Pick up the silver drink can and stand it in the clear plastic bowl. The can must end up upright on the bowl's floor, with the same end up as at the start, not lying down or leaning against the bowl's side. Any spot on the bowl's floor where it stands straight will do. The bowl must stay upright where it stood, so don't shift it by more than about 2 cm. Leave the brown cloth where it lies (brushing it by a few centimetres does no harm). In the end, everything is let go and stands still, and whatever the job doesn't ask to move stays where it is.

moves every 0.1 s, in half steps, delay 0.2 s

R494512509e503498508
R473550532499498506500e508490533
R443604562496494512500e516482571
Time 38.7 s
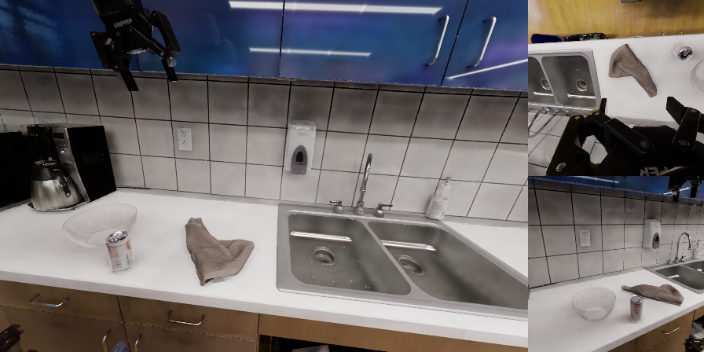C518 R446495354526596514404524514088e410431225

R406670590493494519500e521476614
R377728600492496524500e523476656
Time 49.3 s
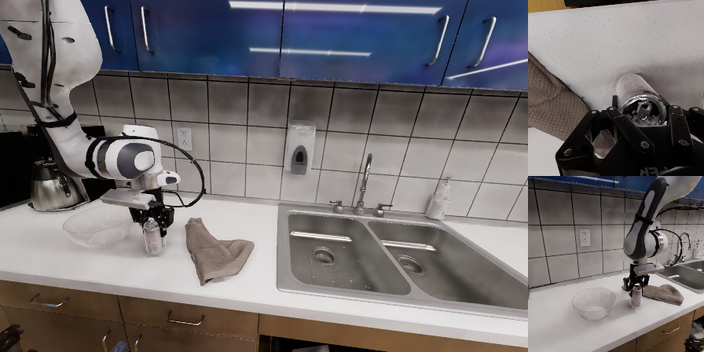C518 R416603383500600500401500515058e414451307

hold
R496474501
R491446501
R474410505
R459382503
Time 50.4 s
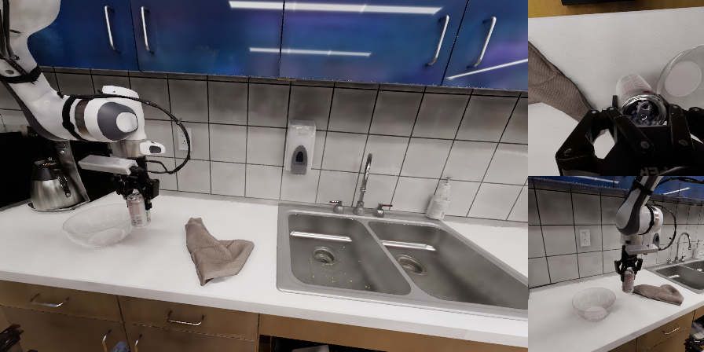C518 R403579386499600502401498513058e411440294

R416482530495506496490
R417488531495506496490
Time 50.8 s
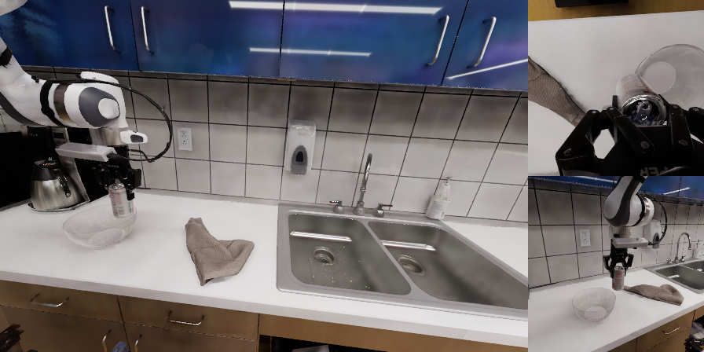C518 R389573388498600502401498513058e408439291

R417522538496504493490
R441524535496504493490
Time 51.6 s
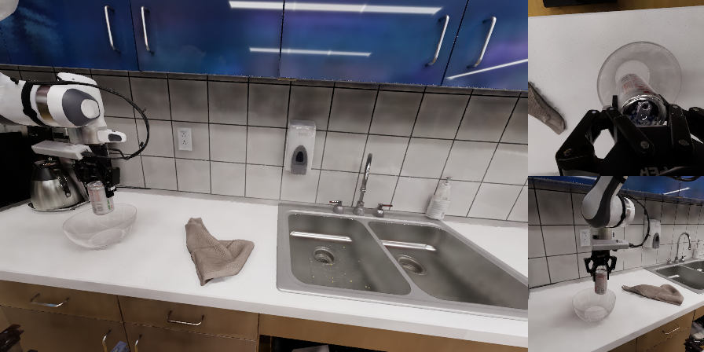C518 R370574392497600501401497513058e402443296

R480520523497504492490
R481520522497504492490
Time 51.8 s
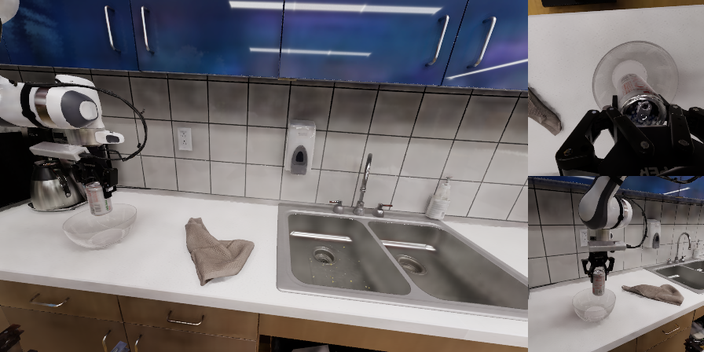C518 R368575392497600501401497513058e401444298

R480520521497504492490
R482520519497504492490
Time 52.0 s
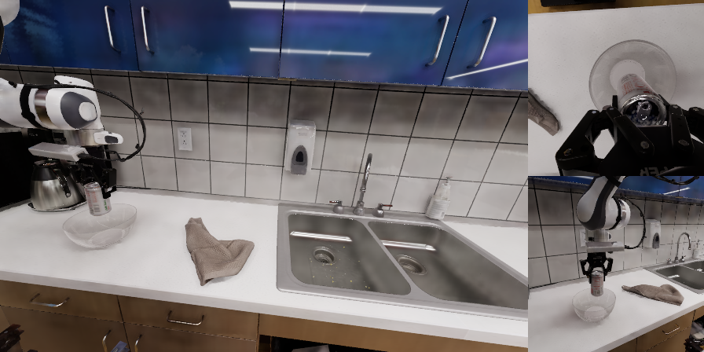C518 R367576393497600501401497513058e400445298

R488518518497504492490
R494516516497504492490
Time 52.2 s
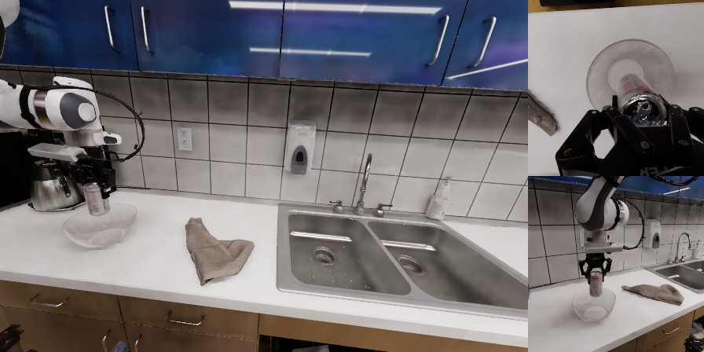C518 R365576393497600501401497513058e400445299

R498514516497504492490
R500512514497504492490
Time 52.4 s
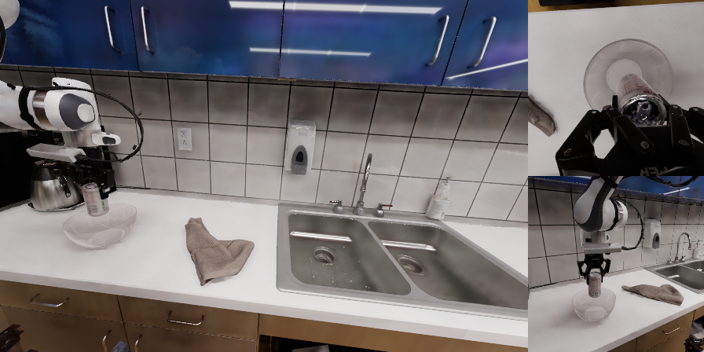C518 R364577394497600501401497513058e399446299

R498512516498504494490
R498508511
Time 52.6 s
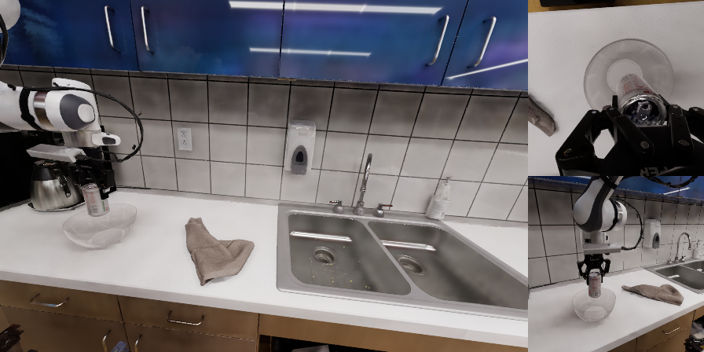C518 R364577394498600501401498513058e399446300

R500506507
R502502503
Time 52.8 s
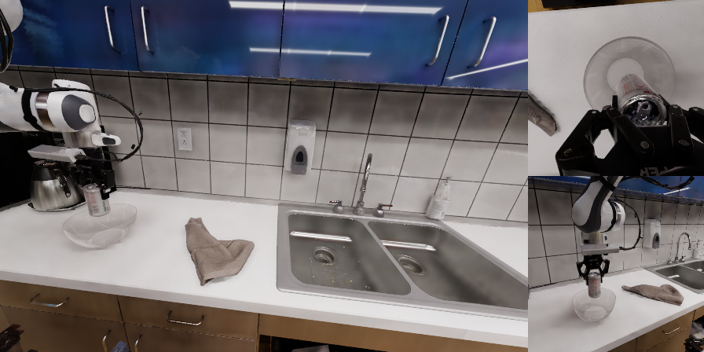C518 R364578395499600500401499514058e399447301

R504498499
R504496499
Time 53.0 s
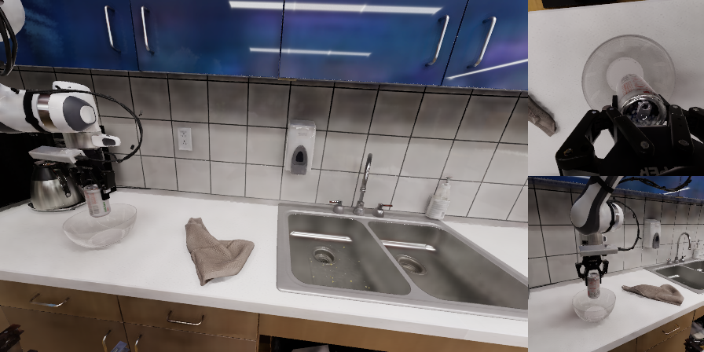C518 R364579396500600500401500515058e398448302

R503496498
R502496496
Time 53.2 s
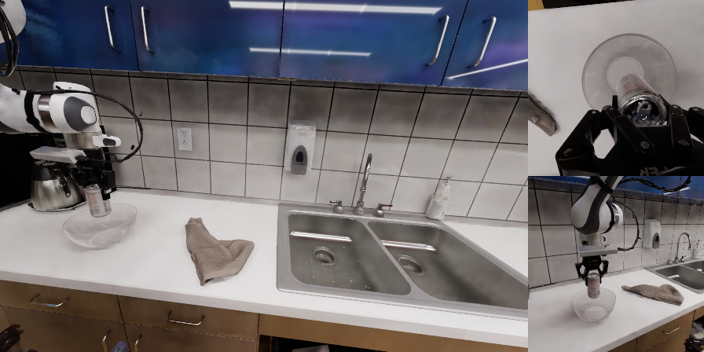C518 R364579396500600500401500515058e398449302

R499496496
R499496496
